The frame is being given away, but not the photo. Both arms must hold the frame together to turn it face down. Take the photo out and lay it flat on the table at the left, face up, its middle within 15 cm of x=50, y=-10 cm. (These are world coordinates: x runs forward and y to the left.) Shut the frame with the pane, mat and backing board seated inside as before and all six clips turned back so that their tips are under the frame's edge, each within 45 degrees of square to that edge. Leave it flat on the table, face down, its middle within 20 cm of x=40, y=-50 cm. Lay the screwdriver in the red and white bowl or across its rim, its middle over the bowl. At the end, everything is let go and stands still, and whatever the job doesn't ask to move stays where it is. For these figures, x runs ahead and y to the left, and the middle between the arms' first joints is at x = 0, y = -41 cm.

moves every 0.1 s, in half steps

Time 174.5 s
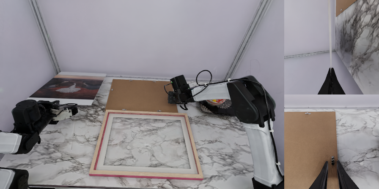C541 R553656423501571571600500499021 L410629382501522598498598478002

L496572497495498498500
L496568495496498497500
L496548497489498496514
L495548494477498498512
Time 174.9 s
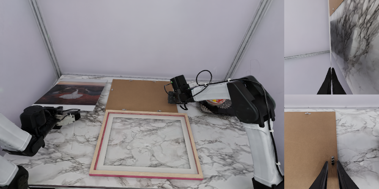C541 R553656423501571571600500499021 L410640383500528596499596472008

L495550489466498499522
L496558493457498499512
L497570490453498499514
L497578484451498500506
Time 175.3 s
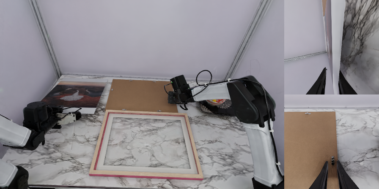C541 R553656423501571571600500499021 L410644384500539592499592461028

L496576478455500500500
L495568476462500499500
L496558478466500499500
L496554478470498497500
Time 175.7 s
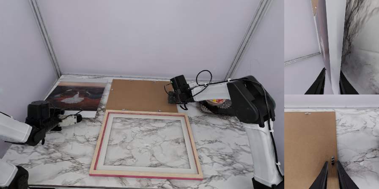C541 R553656423501571571600500499021 L410650383500551586498586449030

L497552479470498499500
L495550480472498498500
L495548480472498498500
L496540482477498498500
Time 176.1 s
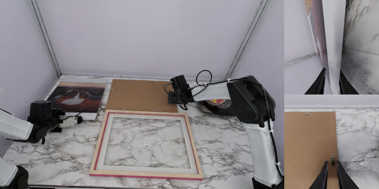C541 R553656423501571571600500499021 L410653382499557582498582443030

L496532482481498498500
L496528482485500496500
L497526484487500497500
L497524484487500497500
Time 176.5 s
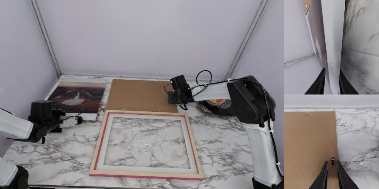C541 R553656423501571570600500499021 L410654382500559581498581441030

L495524485487498497500
L496520487490498498500
L496516491492498497500
L497510495
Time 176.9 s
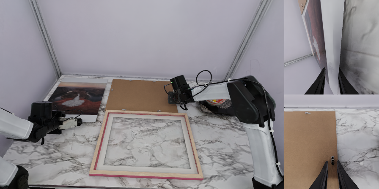C541 R553657423501571570600500499021 L410657380500562578499578438030

L498504496
hold
hold
L501496502
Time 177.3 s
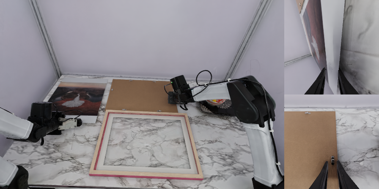C541 R553657423501571570600500499021 L409658380500563577500577437030

L501496502
L501496502
L501496502
L501496502
L501496502
L501496502
L504496480500502500500
L505496460498502501500
L505498437496502500500
L502510419489502501500
